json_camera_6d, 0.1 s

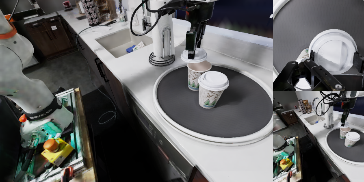R 211 -140 485, 18 73 66, 53 -63 56, 70. Camera 447, -15 -73 -67
{"arm": {"position": [0.211, -0.140, 0.485], "rotation": [-0.825, -0.249, 0.507, 0.534, -0.634, 0.559], "gripper": 0.070}}

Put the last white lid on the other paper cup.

{"arm": {"position": [0.242, -0.140, 0.490], "rotation": [-0.831, -0.274, 0.484, 0.536, -0.627, 0.566], "gripper": 0.031}}
